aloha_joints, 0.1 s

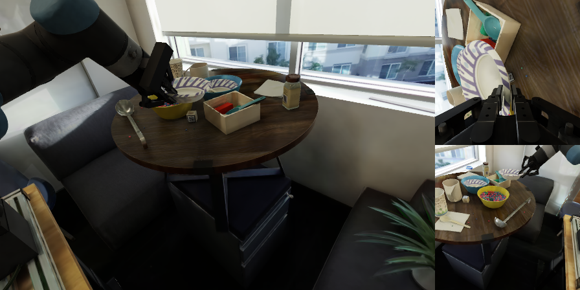R joints -227 -87 137 -158 -54 35, 499 -123 145, 61 21 -77, -75 -17 -64, 13. Camera 220 -591 361, 53 60 -60, 68 -72 -11
[-3.958, -1.526, 2.393, -2.766, -0.943, 0.615, 0.15]

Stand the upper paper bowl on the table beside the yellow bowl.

[-4.203, -1.539, 2.514, -2.625, -0.798, 0.123, 0.15]
